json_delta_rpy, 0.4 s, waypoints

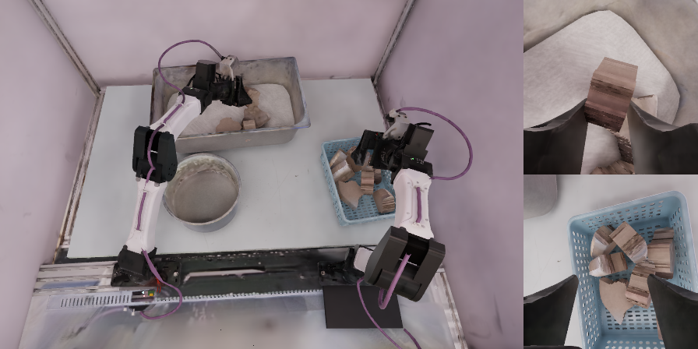R 321 -357 169, 75 18 -64, 3 -97 -24, 83. L 593 22 114, 53 -72 -45, -59 -69 41, 42. Camera -158 -29 966, 46 -1 -89, -1 -100 1

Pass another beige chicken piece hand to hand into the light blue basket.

{"right": {"position": {"x": 33.4, "y": 54.7, "z": 25.9}, "rotation": {"roll": 19.3, "pitch": 8.0, "yaw": 5.1}, "grip": 1.00}, "left": {"position": {"x": -25.5, "y": -10.1, "z": 62.3}, "rotation": {"roll": -14.9, "pitch": 12.2, "yaw": -3.0}, "grip": 0.37}}
